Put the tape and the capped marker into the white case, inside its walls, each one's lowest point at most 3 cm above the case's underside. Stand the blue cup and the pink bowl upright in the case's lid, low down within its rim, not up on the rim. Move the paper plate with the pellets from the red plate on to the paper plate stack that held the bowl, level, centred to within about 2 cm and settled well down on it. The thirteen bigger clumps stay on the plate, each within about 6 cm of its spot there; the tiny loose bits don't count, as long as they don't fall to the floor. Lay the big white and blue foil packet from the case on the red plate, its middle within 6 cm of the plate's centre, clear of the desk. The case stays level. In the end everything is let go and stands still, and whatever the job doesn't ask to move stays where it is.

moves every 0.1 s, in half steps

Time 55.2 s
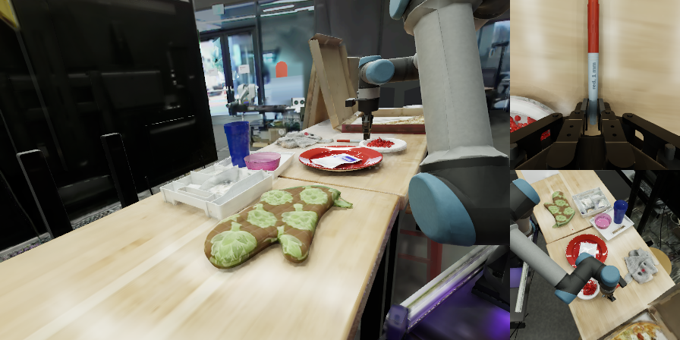C520 R603571503500600500548500588010

R500498500500500500490
R500498500500500500490
R500486500500500500490
R500476500
R492448493
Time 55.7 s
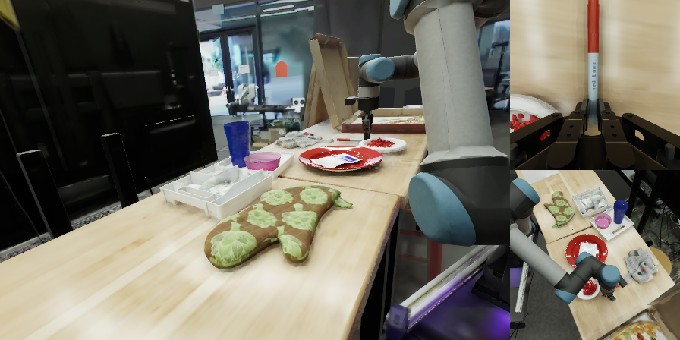C520 R603569503500600499548501588010

R483428485
R456412461
R437412440502504499490
R413432416498518501490
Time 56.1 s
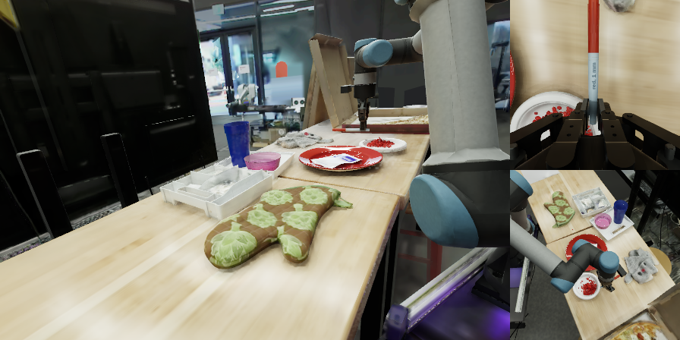C520 R595555495500600499549501587010

R403454403497530502490
R394476395495540504490
R394482395495542504490
R394488395492544503490
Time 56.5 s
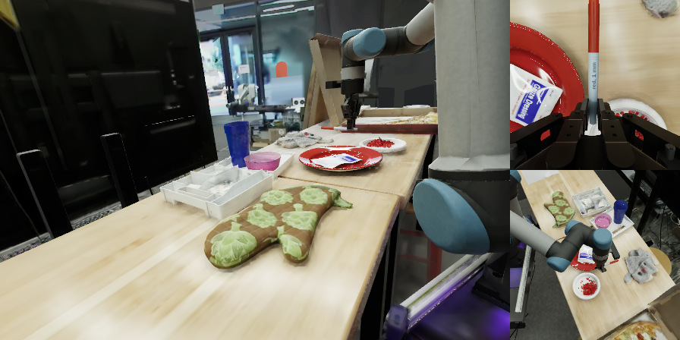C520 R577551477497600496568505573010

R394488395492542503490
R393488394491542502490
R393488394491544502490
R393490394491544502490
